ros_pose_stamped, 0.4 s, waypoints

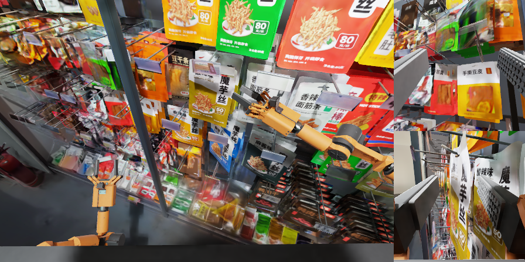R 564 -145 417, 60 77 20, 79 -61 1, 45. L 537 384 91, 81 1 58, 1 -100 0, 72. Base. Camera 53 -1 763, 70 -1 -71, -1 -100 0
right_pose: {position: {x: 0.5639, y: -0.1450, z: 0.4175}, orientation: {x: -0.567, y: -0.279, z: -0.697, w: 0.339}}
right_gripper: {position: 0.0447}
left_pose: {position: {x: 0.5368, y: 0.3840, z: 0.0912}, orientation: {x: -0.456, y: -0.002, z: -0.890, w: 0.003}}
left_gripper: {position: 0.0725}
base: {forward: 0.0000, left: 0.0000, turn_left: 0.000}

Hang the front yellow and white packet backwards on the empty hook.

right_pose: {position: {x: 0.5962, y: -0.1063, z: 0.4190}, orientation: {x: -0.569, y: -0.284, z: -0.693, w: 0.340}}
right_gripper: {position: 0.0442}
left_pose: {position: {x: 0.5370, y: 0.3839, z: 0.0914}, orientation: {x: -0.456, y: -0.002, z: -0.890, w: 0.003}}
base: {forward: 0.0000, left: 0.0000, turn_left: -0.001}
